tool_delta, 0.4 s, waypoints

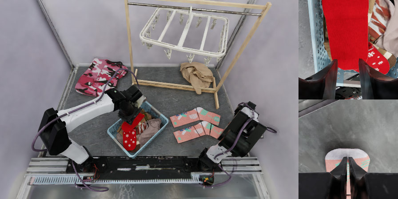R 488 856 355, 32 94 -13, -34 -1 -94, 3. L -93 759 391, 17 96 23, 80 0 -60, 32. Camera 891, 2 82 57, 100 -2 0

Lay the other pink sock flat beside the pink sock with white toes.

R499502500499499500497 L499499500500499500499
